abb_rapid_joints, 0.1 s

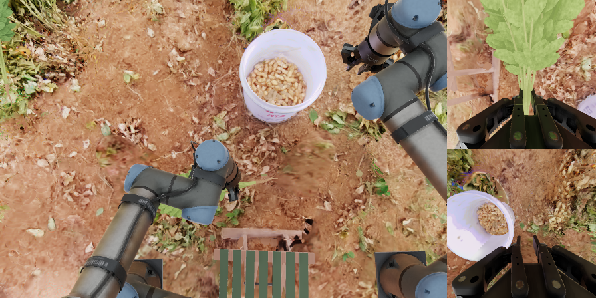R joints -60 -110 -79 -81 90 50, 614 -227 385, 0 0 -100, -36 -93 0, 27. L joints -108 -95 -127 -56 74 -115, 307 105 207, -21 -22 -95, 97 10 -23, 17. Camera 270 158 1304, 14 -2 -99, -3 -100 1
T_ROB_R: MoveAbsJ [-60.5,-109.9,-79.1,-80.8,90.3,50.1], vmax, fine, tool0;
T_ROB_R: g_MoveTo 26.5;
T_ROB_L: MoveAbsJ [-108.1,-94.6,-127.4,-55.8,73.9,-115.0], vmax, fine, tool0;
T_ROB_L: g_MoveTo 16.5;

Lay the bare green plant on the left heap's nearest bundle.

T_ROB_L: MoveAbsJ [-102.2,-92.4,-120.7,-67.7,79.4,-100.8], vmax, fine, tool0;
T_ROB_L: g_MoveTo 0.3;
